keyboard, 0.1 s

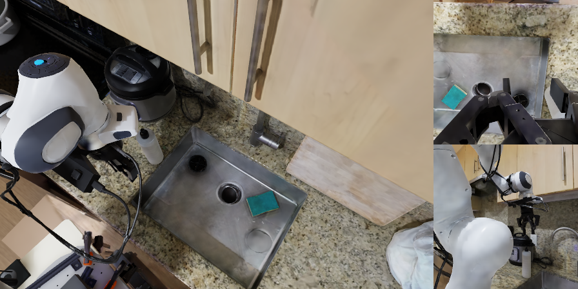R -231 653 252, 8 99 -12, -83 13 54, 50. Camera 1135, 0 89 45, 100 0 0

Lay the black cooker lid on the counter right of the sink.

> a3 f1 w15 q3 l2
